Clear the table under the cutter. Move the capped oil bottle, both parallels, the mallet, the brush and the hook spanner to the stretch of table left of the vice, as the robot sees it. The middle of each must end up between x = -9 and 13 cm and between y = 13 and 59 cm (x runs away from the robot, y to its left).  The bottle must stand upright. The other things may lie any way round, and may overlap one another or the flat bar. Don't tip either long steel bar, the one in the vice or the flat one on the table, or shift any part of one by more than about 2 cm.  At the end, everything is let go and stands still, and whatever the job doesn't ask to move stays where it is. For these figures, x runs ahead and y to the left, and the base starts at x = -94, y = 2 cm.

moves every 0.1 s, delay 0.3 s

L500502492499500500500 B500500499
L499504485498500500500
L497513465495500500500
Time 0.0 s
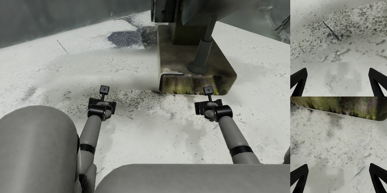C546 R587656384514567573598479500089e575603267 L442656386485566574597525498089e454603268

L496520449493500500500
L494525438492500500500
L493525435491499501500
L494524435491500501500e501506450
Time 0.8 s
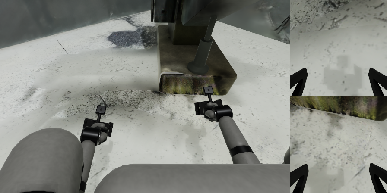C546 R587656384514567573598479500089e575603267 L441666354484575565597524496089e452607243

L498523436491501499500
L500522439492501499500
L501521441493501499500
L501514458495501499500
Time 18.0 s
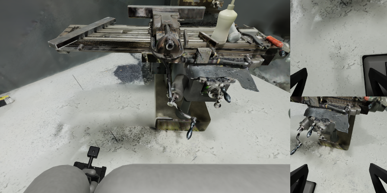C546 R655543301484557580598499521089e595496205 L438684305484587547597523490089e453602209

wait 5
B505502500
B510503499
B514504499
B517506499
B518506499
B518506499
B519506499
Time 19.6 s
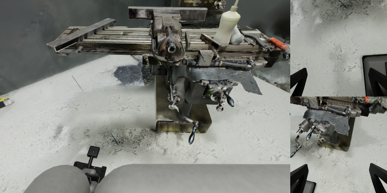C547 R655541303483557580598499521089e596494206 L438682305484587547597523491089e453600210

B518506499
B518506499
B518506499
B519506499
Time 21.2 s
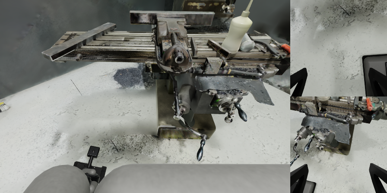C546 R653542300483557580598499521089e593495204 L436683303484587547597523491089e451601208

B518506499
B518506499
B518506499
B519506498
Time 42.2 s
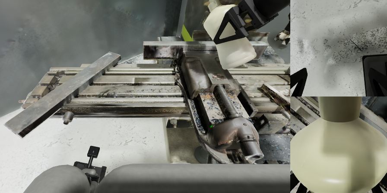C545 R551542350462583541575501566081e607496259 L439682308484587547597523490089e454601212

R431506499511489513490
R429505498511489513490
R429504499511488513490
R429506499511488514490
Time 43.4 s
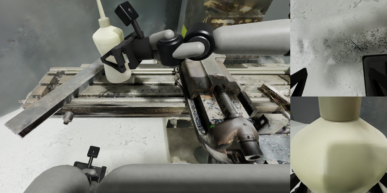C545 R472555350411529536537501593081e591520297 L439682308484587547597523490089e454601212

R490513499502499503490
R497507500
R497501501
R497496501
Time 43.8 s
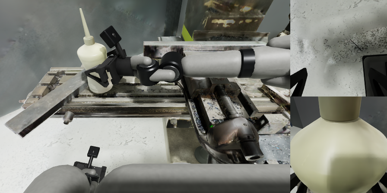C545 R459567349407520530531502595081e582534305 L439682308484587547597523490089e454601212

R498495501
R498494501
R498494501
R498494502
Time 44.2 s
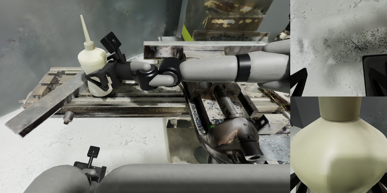C545 R459569349406519530530501595081e581536305 L439682308484587547597523490089e454601212

R498494502
R499495501
R500495501
R500496500
R500496500
R500497501
R500497501
R500497500
R500497500
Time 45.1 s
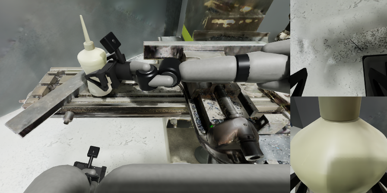C545 R459569349406518530531501595081e581536305 L439682308484587547597523490089e454601212

R500497501
R500497501
R500498501
R500498500
R500497500
R500498501
R500498501
R500498500
R500498500
R500498500
hold
R500498500500500500514
R500498501500500500509
R500499501500500500508
R500502499
R500505496
R500504497
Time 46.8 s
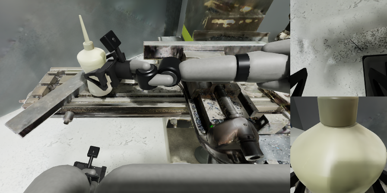C545 R458567349406517530531501595087e581536305 L439682308484587547597523490089e454601212

R501503498
R507499497
R513497496
R525492493
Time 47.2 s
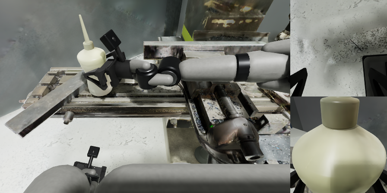C545 R458567349406517530531501595088e581535305 L439682308484587547597523490089e454601212

R534489491
R549484487
R560482486
R569484491498506496500
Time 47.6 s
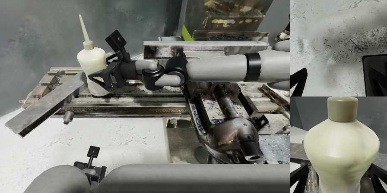C545 R464566347406517530530500595088e587532302 L439682308484587547597523490089e454601212

R571486497497510492500
R571487498496512490500
R571489499496513490500
R572491498495514491500
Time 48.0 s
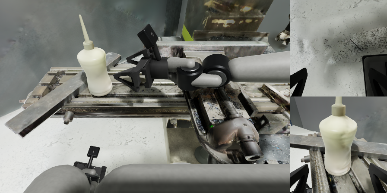C545 R487561341408521532533500594088e602521287 L439682308484587547597523490089e454601212

R572492497495513492500
R572493497495513493500
R572494498495513494500
R571496497495513495500
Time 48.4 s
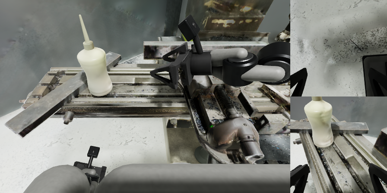C545 R514558340418535545548500588088e611508263 L439682308484587547597523490089e454601212

R571497497496513495500
R572499497495513495491
R573499498495513494491
R573500498495513495487
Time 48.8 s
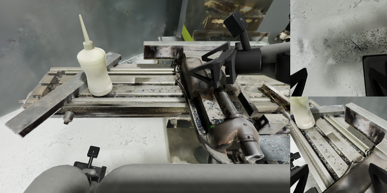C545 R541557338429545555561501579088e613503240 L439682308484587547597523490089e454601212

R572500497495513495494
R573500497494513495490
R572500497495512495494
R571502497495512495489
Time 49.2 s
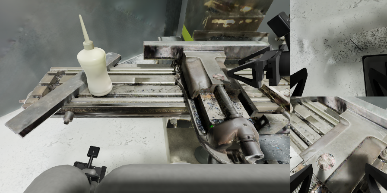C545 R568559337442554561574502568074e610502226 L439682308484587547597523490089e454601212

R571504496494512495493
R571505496493512496490
R570507495493512496494
R569507495492512497492
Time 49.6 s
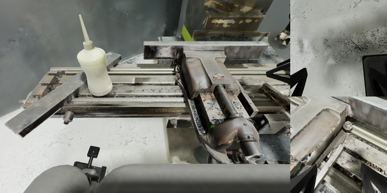C545 R595560336456562565584501555061e609502221 L439682308484587547597523490089e454601212

R568506495492512497500
R567508497493512497500
R565511496493511498500
R565513495492511498500
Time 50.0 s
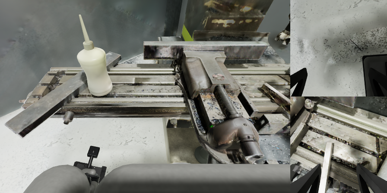C545 R624562335471570565592501540051e609501223 L439682308484587547597523490089e454601212

R565514496492511498500
R563515497492511499500
R562518497491510499500
R551516497493509499500
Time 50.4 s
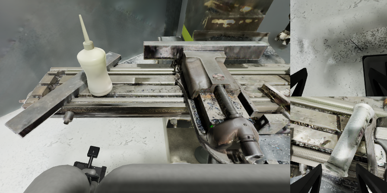C545 R652566333485577562597500524049e612502232 L439682308484587547597523490089e454601212

R540514499494507500500
R526510499496505501500
R517506501498503500500
R506504499
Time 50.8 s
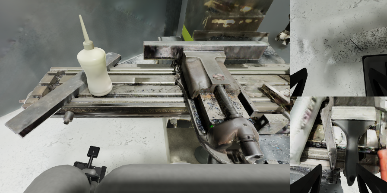C545 R676572331495583556599499510049e615505245 L439682308484587547597523490089e454601212

hold
hold
hold
hold
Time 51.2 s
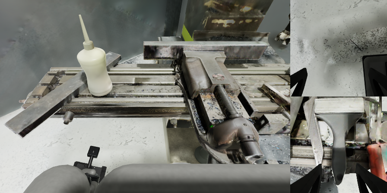C545 R682574331498584554600499506049e616508251 L439682308484587547597523490089e454601212

hold
R500498501
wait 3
R501506504499502501500
R501513508499503502500
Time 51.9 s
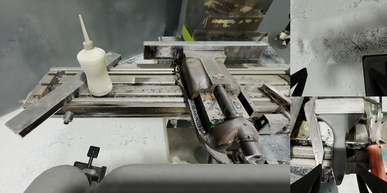C545 R682574332497584554600499507049e616508252 L439682308484587547597523490089e454601212

R499523513
R498528517
R498524515
R498517513
R500510509
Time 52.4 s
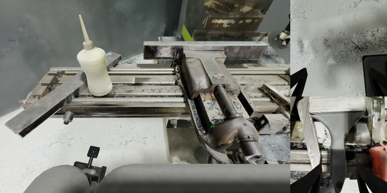C545 R682581334497585552600501504049e617511256 L439682308484587547597523490089e454601212

R502506507
R500503505
R500500503
R501498502501500499460
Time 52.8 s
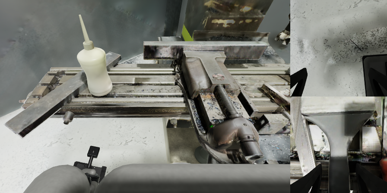C545 R682588338497585552600501504049e617515261 L439682308484587547597523490089e454601212

R501497502501500499460
R500498501501500499464
R500498501501500500468
R500497501501500500468
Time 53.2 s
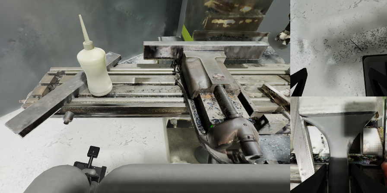C545 R682589339497585552600501504035e617515262 L439682308484587547597523490089e454601212

R500498501500500500468
R500498500
hold
hold
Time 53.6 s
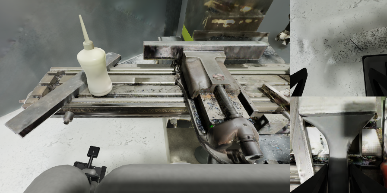C545 R682589339498585553600500504033e617515261 L439682308484587547597523490089e454601212

hold
R500492501
R501485501
R497475497501500500490
R493465495503500500490
R492460491505500501490
R494461488505501501490
R480466485504499500490
R465470485503496500490
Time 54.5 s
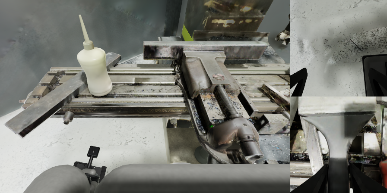C545 R679581339496584554600502506033e617511257 L439682308484587547597523490089e454601212

R451474484502493501490
R446475482502493500490
R441478482502492499490
R440482481502492499490
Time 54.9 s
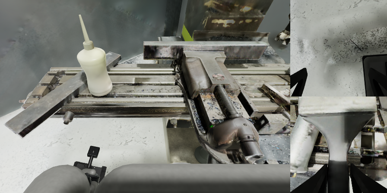C545 R668571334492582557599503510033e614504243 L439682308484587547597523490089e454601212

R440483483502491499490
R440484486501491499490
R440485491501491498490
R439486495501490498490
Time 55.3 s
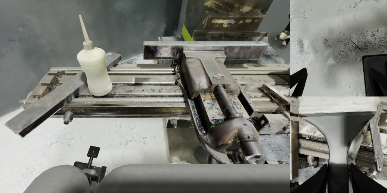C545 R642564327484581557597503523033e610501226 L439682308484587547597523490089e454601212

R438487501501490499490
R438487505501490499490
R436487512502490499490
R435488519502489499490
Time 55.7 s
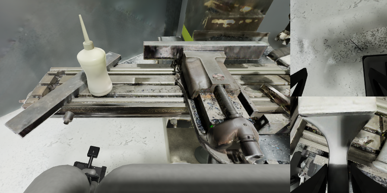C545 R617560324477581554593502537033e607502217 L439682308484587547597523490089e454601212

R435488523501489499490
R436487523501489499490
R434489522501489499490
R435490521501489498490
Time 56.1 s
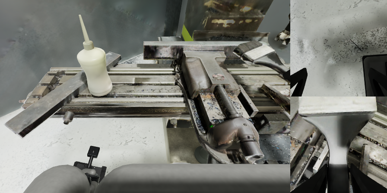C545 R592557329470580552588501548033e608501221 L439682308484587547597523490089e454601212

R434491522500489498490
R434492522500489499490
R435493522500489499490
R438493523500490498490
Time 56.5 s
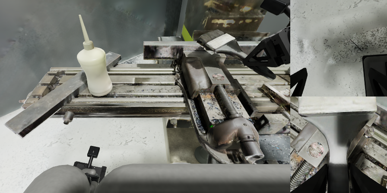C545 R567552338464579549580499560033e610499237 L439682308484587547597523490089e454601212

R436494524499490498490
R435497524499490499490
R435500524499490499490
R435502523499490499490
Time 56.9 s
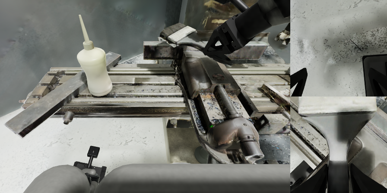C545 R542550347459580544571498570033e607497259 L439682308484587547597523490089e454601212

R434503524498490499490
R435505525498491498490
R434507526499490498490
R433510524499488499490
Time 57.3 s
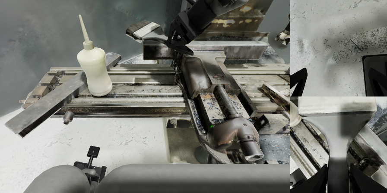C545 R518550357454581537562499579033e596499281 L439682308484587547597523490089e454601212

R434518520498484499490
R437525518498482498490
R450535510498478498490
R460540504498475498490
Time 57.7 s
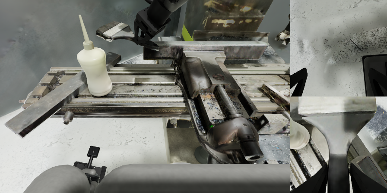C545 R493554368451582529550499586033e577504299 L439682308484587547597523490089e454601212

R472540501498477498490
R479536503499481498490
R484527500500488499490
R491522499500495500490
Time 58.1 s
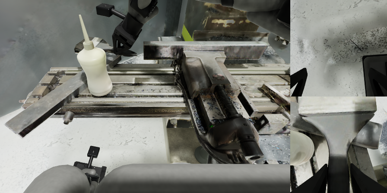C545 R475568372447584511522500598033e560511306 L439682308484587547597523490089e454601212

R497516500
R502512503
R502507503
R501501502
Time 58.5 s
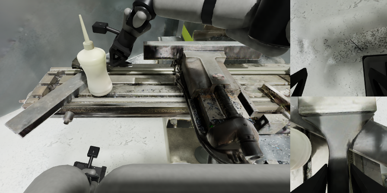C545 R470578372446584502507502600033e554517308 L439682308484587547597523490089e454601212

R500499502
R500499502
R500498502
R500498502
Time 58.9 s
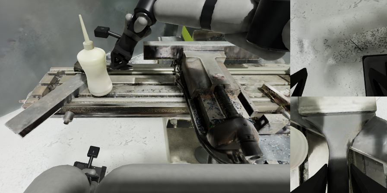C545 R470582372447584502508502600033e554518309 L439682308484587547597523490089e454601212

hold
R500499501501500500514
R500499501501500500513
R500498500500500500512
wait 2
